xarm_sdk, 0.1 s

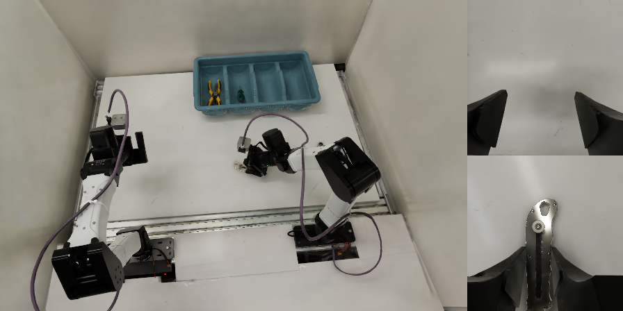R 277 -76 19, 26 71 -65, 94 -35 -1, 30. L 296 327 164, 73 2 -68, 2 -100 0, 84. Camera -179 10 979, 47 -3 -88, -9 -100 -1
right.set_servo_cartesian([277.3, -76.5, 19.0, -179.6, -49.5, 69.1])
right.set_gripper_position(297)
left.set_servo_cartesian([295.9, 326.8, 164.1, 179.9, -47.0, 1.5])
left.set_gripper_position(843)

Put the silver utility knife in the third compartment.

right.set_servo_cartesian([274.1, -80.2, 58.3, -179.0, -48.6, 68.7])
right.set_gripper_position(0)
left.set_servo_cartesian([295.6, 326.8, 163.9, 179.9, -46.9, 1.4])
left.set_gripper_position(850)
